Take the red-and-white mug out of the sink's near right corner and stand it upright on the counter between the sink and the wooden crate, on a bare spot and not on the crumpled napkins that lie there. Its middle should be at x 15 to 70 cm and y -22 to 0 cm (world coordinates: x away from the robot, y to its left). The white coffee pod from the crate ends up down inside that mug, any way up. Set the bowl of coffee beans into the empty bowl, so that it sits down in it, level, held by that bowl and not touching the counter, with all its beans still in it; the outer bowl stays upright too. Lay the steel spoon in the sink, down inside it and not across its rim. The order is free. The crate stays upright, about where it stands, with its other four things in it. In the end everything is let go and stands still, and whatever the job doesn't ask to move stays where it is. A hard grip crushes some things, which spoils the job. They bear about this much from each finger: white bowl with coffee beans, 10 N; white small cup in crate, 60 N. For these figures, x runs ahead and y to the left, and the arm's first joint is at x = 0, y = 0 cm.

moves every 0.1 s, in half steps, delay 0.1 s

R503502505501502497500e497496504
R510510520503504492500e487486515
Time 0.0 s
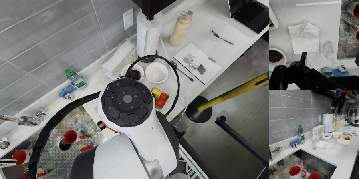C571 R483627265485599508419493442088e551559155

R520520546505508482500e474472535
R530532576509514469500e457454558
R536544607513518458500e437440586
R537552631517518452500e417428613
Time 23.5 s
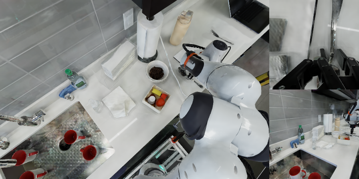C571 R596711345499600500435500424028e555582253

R501502493499500498473
R501502493499500498473
R501502493499500498475
R500498491497500499485
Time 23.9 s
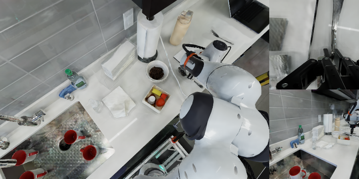C571 R596710345499600501435500424007e555582253

R500494491497500499493
R500494491497500499494
R500494491497500499494
R500494491
R500494491
R500494491
R498494492
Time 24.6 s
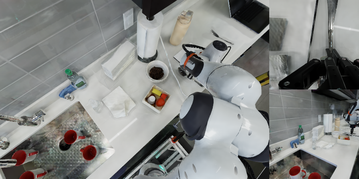C571 R596710344500600501435500424007e555582253

R499494494
R500494496
R499494498
R500494500
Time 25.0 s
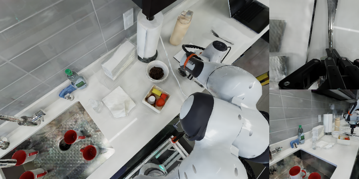C571 R596710343500600500435500424007e555581252

R498494501
R498494501
R498496501
hold
hold
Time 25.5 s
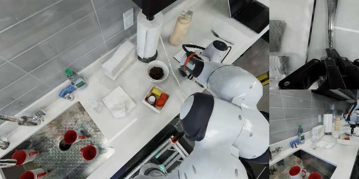C571 R596710343500600500435500424007e554581252

hold
hold
hold
hold
R501484502
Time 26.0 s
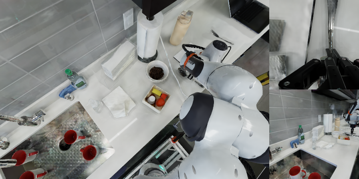C571 R596709343500600500435500424007e554580251

R501464502
R497426499
R495392498
R477366484
R460354473500498500494
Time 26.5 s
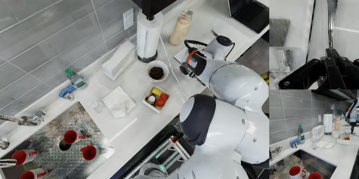C571 R596698343500600499434500424007e552575248

R432362451501496502494
R411374434501494502494
R394394418501494502494
R385406409501494502494
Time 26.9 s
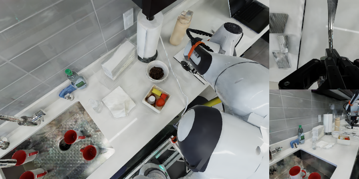C571 R586676336501600499436500423007e543561236

R382412402
R382414402504496503494
R392426410504496503494
R401438419504496503494
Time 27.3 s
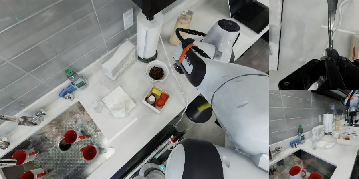C571 R570664324501600498438499421007e534551222

R412450427
R434466450
R433478453504494503494
R428484452504492505494
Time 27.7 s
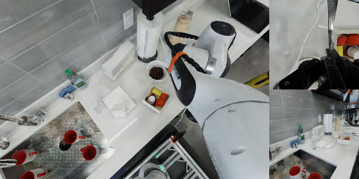C571 R561658316502600498439500420007e528547211

R419486448504488505494
R434488459504490503494
R433492457504486503494
R429498454504484503494
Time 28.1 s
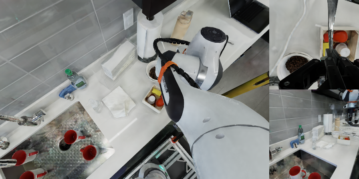C571 R552657308502600498443499418007e523545203

R420506450504482505494
R435504462506482504494
R433506463506480504494
R433508463508480503494
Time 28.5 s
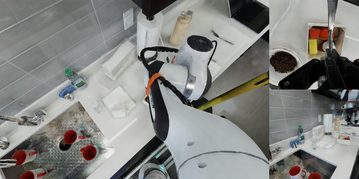C571 R542659300501600496448497415007e520544195

R425512459508478503494
R439510470508482503494
R436510469510480502494
R435510467510480502494
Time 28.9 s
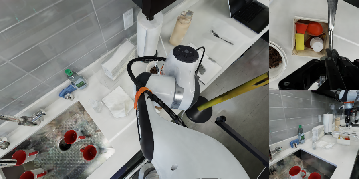C571 R532661293501600496454497411007e518545188

R426514462510478502494
R440510471510480502494
R437510470511480504494
R435510467509480505494
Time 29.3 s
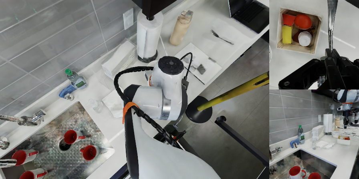C571 R523664286502600496461497408007e516545182

R426512462509478505494
R440508473508482503494
R438508472510480502494
R435508471510480502494
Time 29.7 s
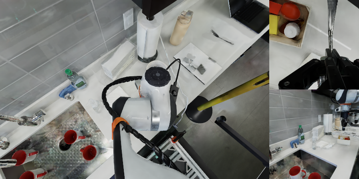C571 R514666279501600496468497405007e516546175

R425512465508480503494
R439508474508484503494
R436510473508484503494
R432510470508484503494
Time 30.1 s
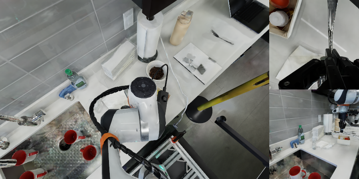C571 R504668272501600496477496403007e517548170

R423514464508482503494
R437510475510486502494
R436510473510486502494
R432510470509486505494
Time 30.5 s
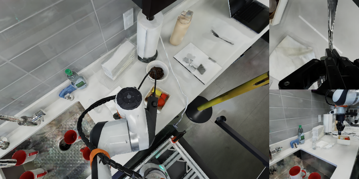C571 R495671265502600496485497401007e519549166

R421512465509486505494
R434508474508488503494
R432510473508488503494
R428510470508486503494
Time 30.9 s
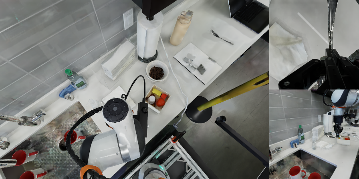C571 R486673259502600497492497400007e522550163

R419514466506484504494
R432512475506488504494
R429512472506488504494
R425514469506486504494
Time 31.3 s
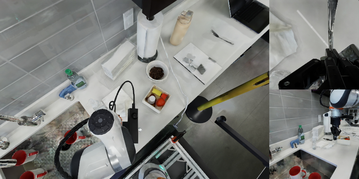C571 R477675252502600498499498400007e524550162

R416518463504484505494
R426516471504488505494
R423518470503488505494e485492520
R420520468503486505494e479490526
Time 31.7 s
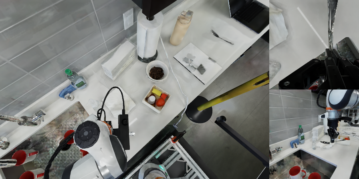C571 R469677245502600499506499400007e526550162

R410522461503484505494
R421518469502486504494
R413516467500486504494
R405516464498486505494
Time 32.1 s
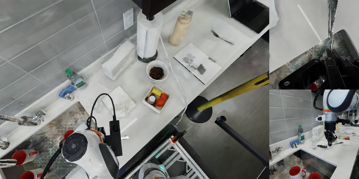C571 R461679239503600501514500401007e525549164

R395518457499484507494
R407516465499488507494
R406518461498486505494
R402520458496486506494
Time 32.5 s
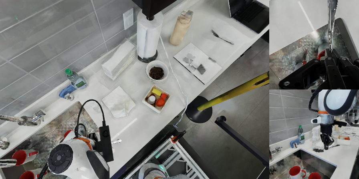C571 R451682232503600502522501402007e522548169

R392522452496484506494
R406518461496486506494
R404518457496486506494
R401520457496484506494
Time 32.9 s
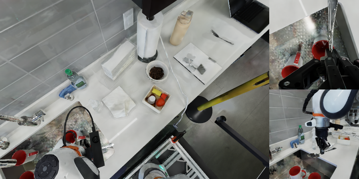C571 R442684226502600501527500404007e518547173

R393522449498482505494
R407518458497486504494
R405518455495486504494
R400520455494486505494
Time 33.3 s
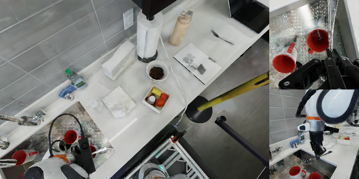C571 R433686219503600502535501406007e513546179

R392522450495484507494
R404518457493488508494
R400520453490488507494
R396520450490486507494
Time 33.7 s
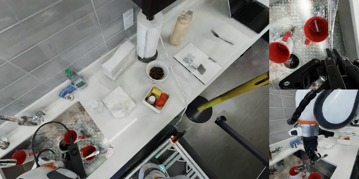C571 R424689213503600504542502409007e506546188

R386522444490484507494
R400518448488488508494
R399530447486488509494
R400540444488488508494
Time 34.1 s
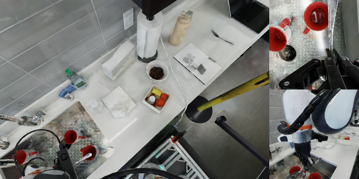C571 R415692208503600505549503413007e499548200

R395550439488486508494e407554602
R410544448487490506494
R418558455487494506494
R425570465489498505494
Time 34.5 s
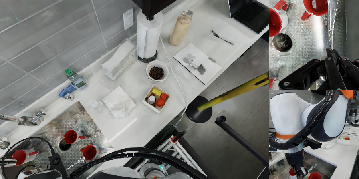C571 R407698201503600504554502416007e490554210

R424582468492500506494
R434570470491500504494
R438578472491502504494
R440584476492502506494
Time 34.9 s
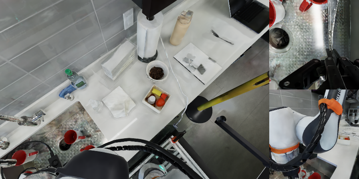C571 R402708199503600503554501416007e480560215

R439594479492502506494
R446580480492500506494
R451586481492500506494
R453590485492500506494
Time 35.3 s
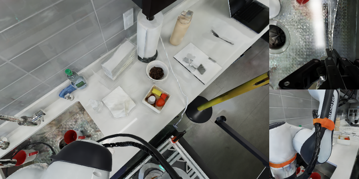C571 R398719197503600503554501416007e471568218

R455600486494502505494
R460582486494502505494
R462588485494502505494
R464588486495500507493
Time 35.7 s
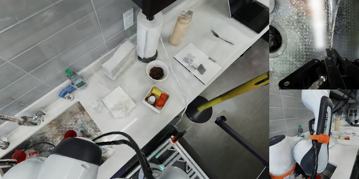C571 R397731197503600503554501416007e463577219

R468588484493500508493
R472582484492500506494
R472572487494502505494
R471558490494502505494
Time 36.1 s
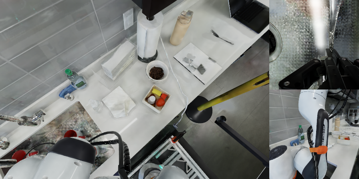C571 R397742197503600502554500416007e458584219

R469548491495500507494
R471540490495500507494
R472530489495500507494
R473528491495500507494
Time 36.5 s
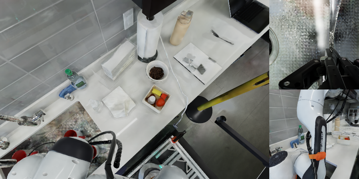C571 R396746197503600502554500416007e455588219

R475528490496502506494
R475530490496502506494
R477532489496500506494
R476528487495500507494
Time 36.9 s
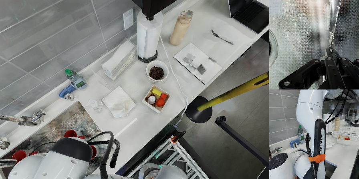C571 R396748197503600502554500416007e454590219

R477522489495500507494
R477518489495500507494
R478514491495500507494
R478512491494502505494
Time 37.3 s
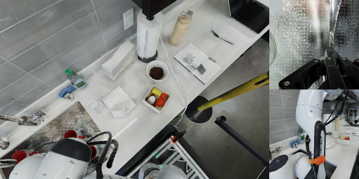C571 R395750197502600502554500416007e453591219

R478512491495502504524
R482510491495502504524
R488510493497500504523
R495506494498500501513
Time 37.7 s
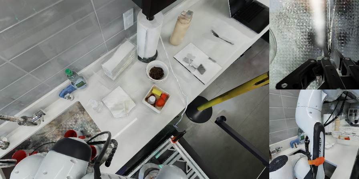C571 R393751195500600500554500416028e453593219

Re502506508
hold
R500496500
R502496499
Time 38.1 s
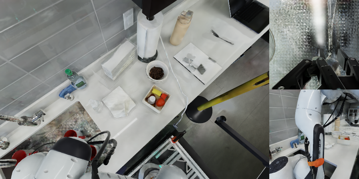C571 R392752195500600500554500416031e452594219

R503496501
R504496500
R505496502
R506498504
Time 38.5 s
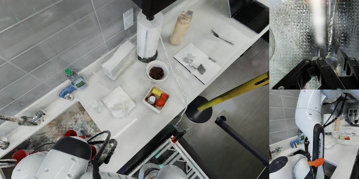C571 R392751195500600500554500416031e453594220

R505498502
R504500500
hold
hold
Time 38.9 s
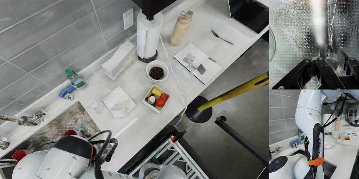C571 R393751195500600500554500416031e453593220

hold
R502482499
R502464499
R505428497500508500500
R510396497500514500500
R519362498502524499500
R528338498502528499500
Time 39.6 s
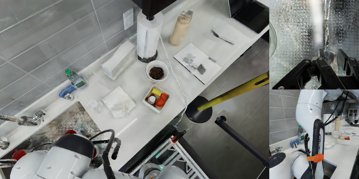C571 R391742193500600498549499413031e457587221

R546350509504536498508
R565368520504540498508
R582406536504546498506
R592432542504552498500
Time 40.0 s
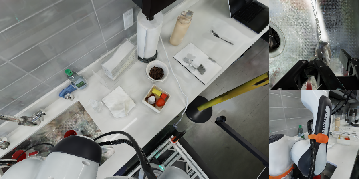C571 R395724194500600499533499406039e467573220

R593450546502554499500
R588456544501556502500
R584458546499556503500
R582458549500556504500
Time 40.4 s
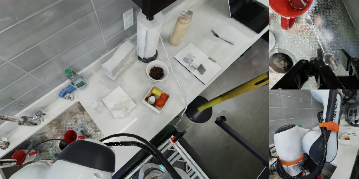C571 R408719201503600500507500400038e476564218

R577460554500556504500
R573464556499554503500
R568470558496554500500
R563474556492554497500
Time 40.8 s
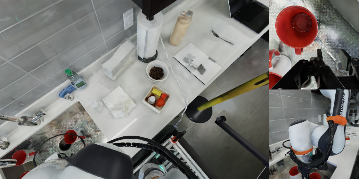C571 R421716210505600497477499403038e484559217

R556480557489552496500
R555484558488550494500
R554486561488546493500
R551488555488542493500
